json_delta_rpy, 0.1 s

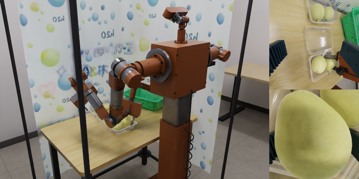R 355 94 38, 2 27 -96, 89 44 14, 81. L 472 291 194, 35 -56 -75, -11 -82 56, 80. Camera -779 960 802, 72 -60 -34, -64 -77 0

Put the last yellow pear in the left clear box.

{"right": {"position": {"x": -0.3, "y": -0.1, "z": -0.1}, "grip": 1.00}, "left": {"grip": 0.90}}
